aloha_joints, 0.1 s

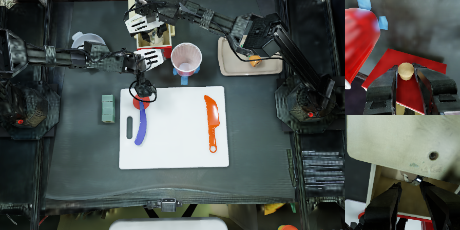R joints -26 47 -46 1 89 44, 225 39 83, -1 0 -100, 36 -93 0, 25. L joints 13 12 27 39 26 62, 165 35 58, 37 -40 -84, -4 89 -45, 22. Camera -223 -18 982, 20 0 -98, -2 -100 0
[0.218, 0.211, 0.463, 0.684, 0.454, 1.090, 0.35, -0.449, 0.819, -0.807, 0.013, 1.553, 0.773, 0.41]

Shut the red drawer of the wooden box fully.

[0.218, 0.211, 0.463, 0.684, 0.454, 1.090, 0.00, -0.449, 0.802, -0.816, 0.010, 1.565, 0.773, 0.42]
